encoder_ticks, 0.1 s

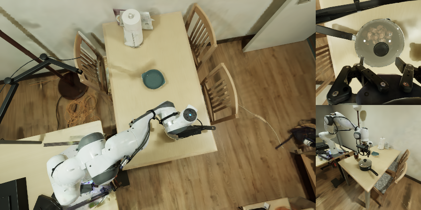R joints 11 39 -1 -84 1 125 -75, 712 135 212, 3 1 -100, -100 7 -3, 81. Camera 509 37 1368, 7 22 -97, 96 -27 1
2176,2493,2039,1091,2063,3470,1192,81

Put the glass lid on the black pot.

2176,2474,2038,1081,2060,3444,1188,80
